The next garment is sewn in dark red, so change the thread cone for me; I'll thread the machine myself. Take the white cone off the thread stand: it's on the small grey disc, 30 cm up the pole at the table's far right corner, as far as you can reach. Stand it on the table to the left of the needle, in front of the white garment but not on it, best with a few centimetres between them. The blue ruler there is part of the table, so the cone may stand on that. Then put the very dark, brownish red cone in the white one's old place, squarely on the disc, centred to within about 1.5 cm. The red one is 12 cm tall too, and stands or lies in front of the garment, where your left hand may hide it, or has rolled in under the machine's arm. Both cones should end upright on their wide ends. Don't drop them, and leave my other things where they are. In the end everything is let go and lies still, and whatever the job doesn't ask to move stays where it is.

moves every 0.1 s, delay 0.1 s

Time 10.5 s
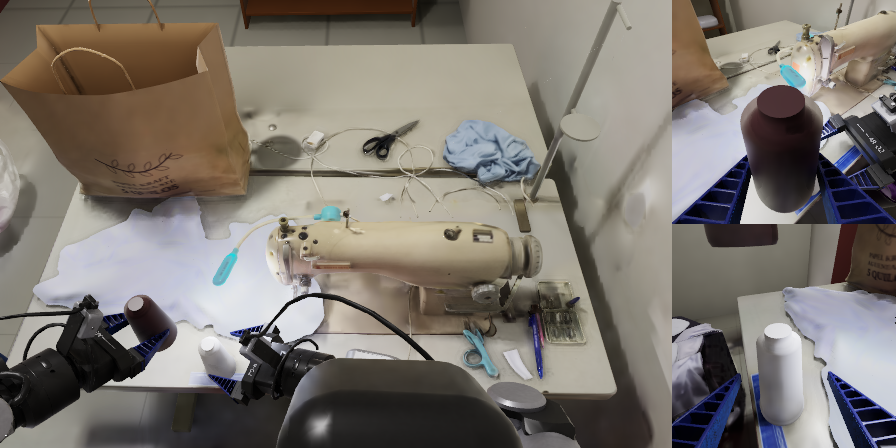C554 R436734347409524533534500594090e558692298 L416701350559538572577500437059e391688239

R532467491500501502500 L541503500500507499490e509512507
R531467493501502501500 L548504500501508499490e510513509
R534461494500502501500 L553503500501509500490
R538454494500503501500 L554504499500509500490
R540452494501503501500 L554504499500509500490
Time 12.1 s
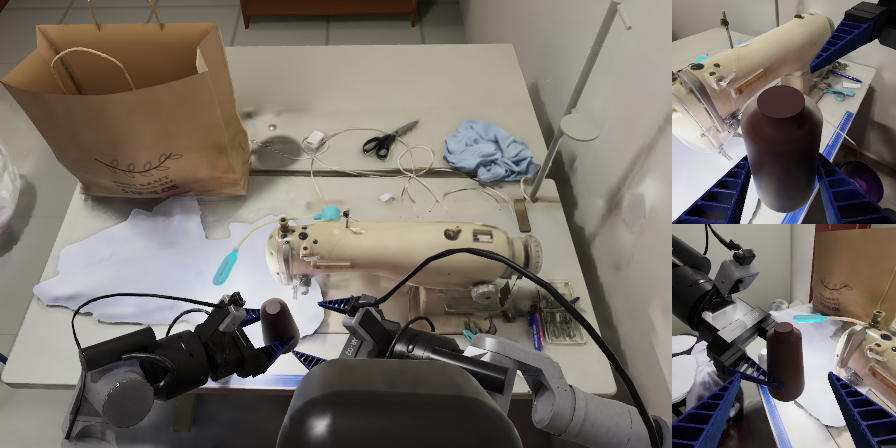C554 R473691343412522541542500591090e595680288 L468706350576538552557500418059e398697253

R473505512500500500488
R473507513500500500488
R475507511500500500493
R478507510
R488505506500500499460
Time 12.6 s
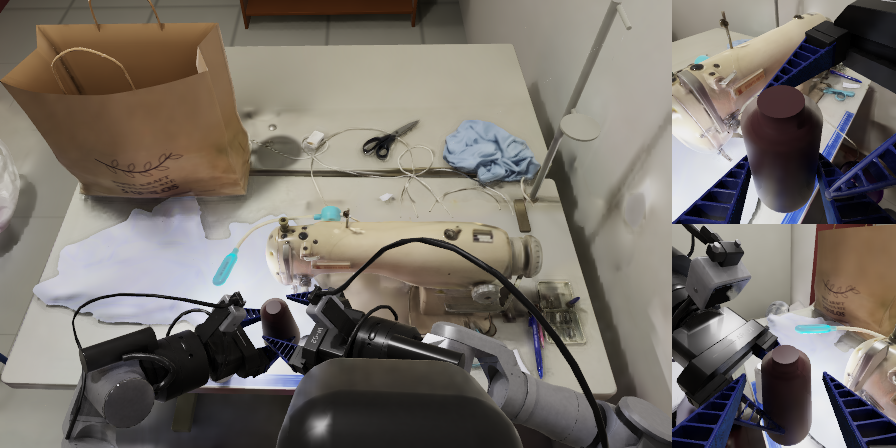C554 R461694348412522541542500591071e585685293 L468706350576537552557500418059e398697253

R497503502500500499460
R500501501500500500460
R500501499500500500460
R500501499500500500460
R500501499500500500460
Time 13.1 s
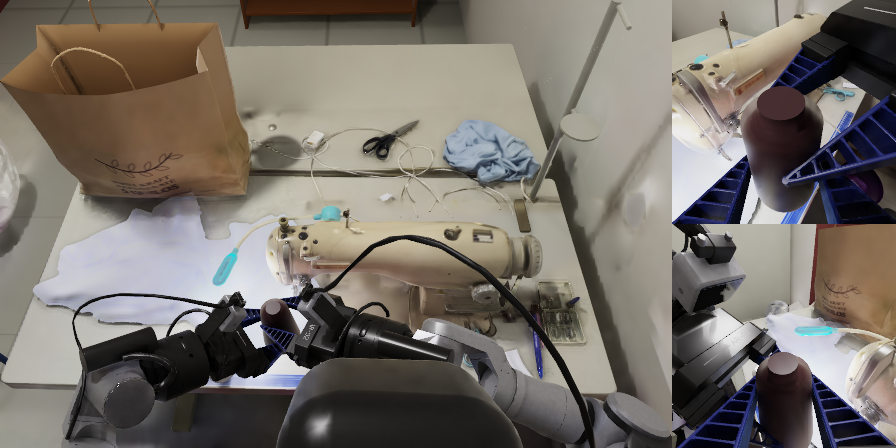C554 R461694349412522542543499590049e583686294 L468706350576538552557500418059e398697253

hold
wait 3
L500500501500500500523
L500500501500500500523
L500500500500500500518
R500497502 L499502499
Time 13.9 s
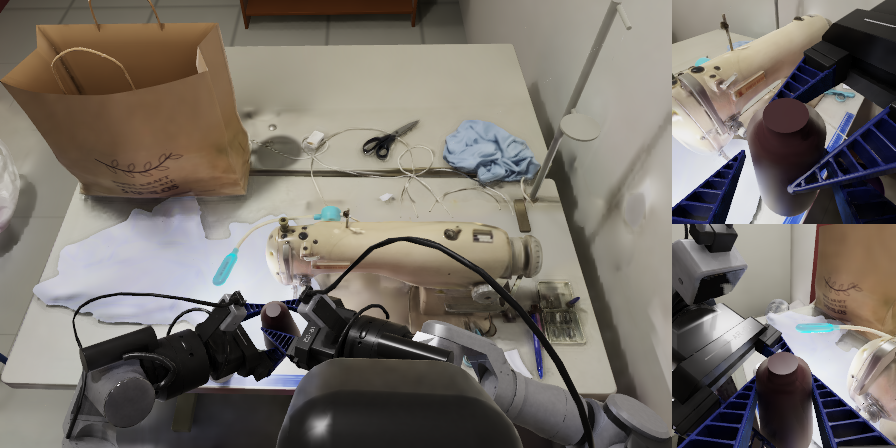C554 R461695348412523541543500591049e583686294 L468705350577537553557500418080e398697253

R500497502 L499502499
R500497502 L499502499
R500498501
R514488501500503500490 L488495492
R528477500500506500490 L476489484
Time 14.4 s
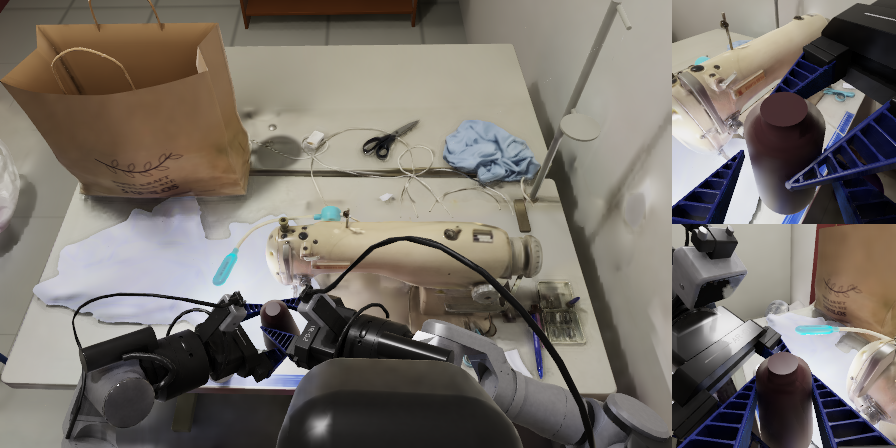C554 R465691349413523544545500589049e586684292 L465704348577537552556499417080e397695250

R542466501500509501490 L468485479
R549461502500510501490 L465484476
R552461507501512501490 L469486479
R553462511501513501490 L473489483
R554465516500513500490 L486494491
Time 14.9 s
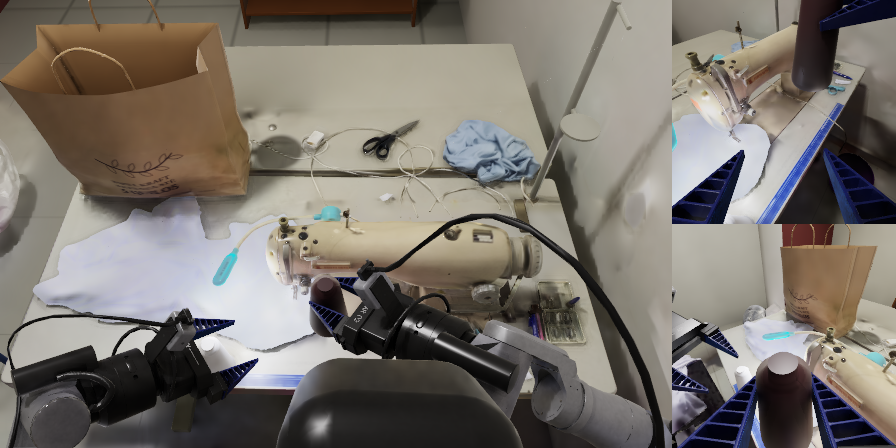C554 R491673353424522561563502577049e599677285 L450697338577537552557499418080e393690241

R554467521500514500490 L496499498
R554471526501516500490
R554474530501516500490
R553477534500516500490
R554480539500517500490
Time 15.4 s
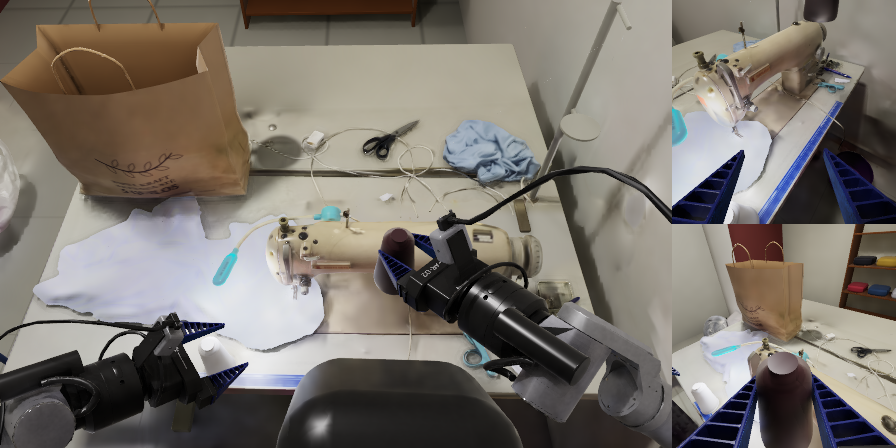C554 R519659368445522580583502556049e608666281 L449697337577537552557500418080e393689239

R552482541501517500490
R551483543500517500490 Le504505502
R551486543500517500490 Le504505502
R552487543501517500490 L500498501
R552491542500516500490
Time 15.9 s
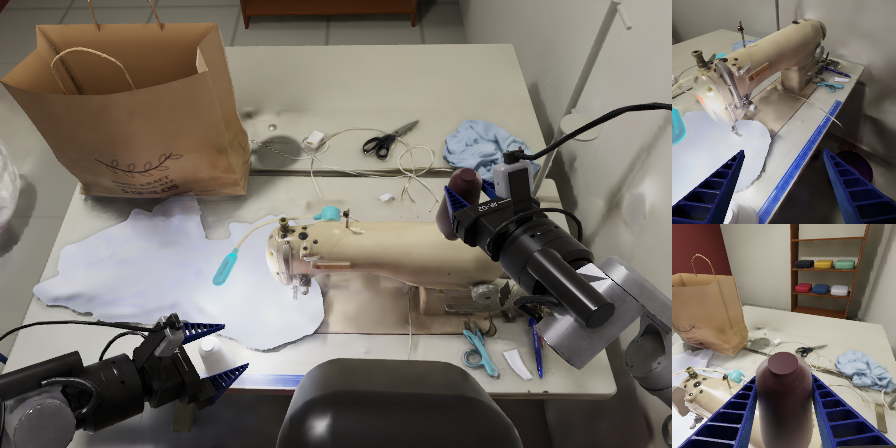C554 R546651390472521594596501529049e608661285 L449697337576537552557500418080e393690239

R552493543499515500490
R552495543499515500490
R552496543500514500490
R552499543500514500490
R553501543499514500490
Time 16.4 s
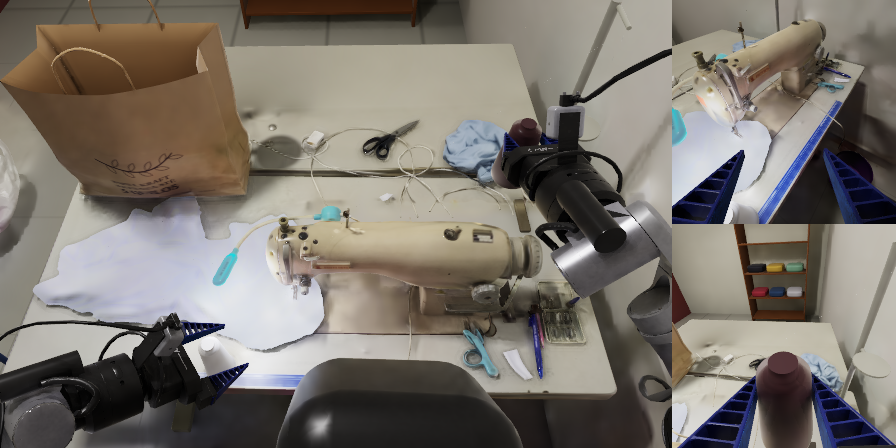C554 R571649411495521598600501505049e604659293 L449697337577537552557500418080e393690239

R551503543499513500490
R552502543500513500490
R552505542500513500490 Le504504502
R552505542500513500490 Le504505502
R547509539499512501490
